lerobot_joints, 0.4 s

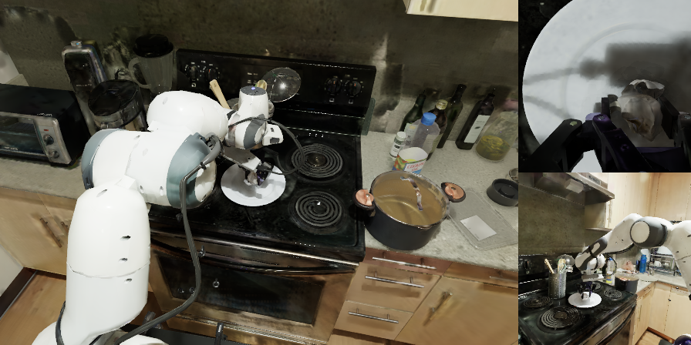R joints -5 30 -8 -97 5 129 12, 662 -143 78, 1 0 -100, 47 88 0, 48. Camera -139 -258 877, 72 9 -69, 13 -99 1
{"j1.pos": -5.4, "j2.pos": 30.4, "j3.pos": -7.9, "j4.pos": -97.2, "j5.pos": 4.6, "j6.pos": 128.5, "j7.pos": 12.1, "grip.pos": 55}

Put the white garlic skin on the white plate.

{"j1.pos": -5.2, "j2.pos": 32.4, "j3.pos": -7.8, "j4.pos": -95.2, "j5.pos": 5.1, "j6.pos": 127.9, "j7.pos": 13.3, "grip.pos": 10}
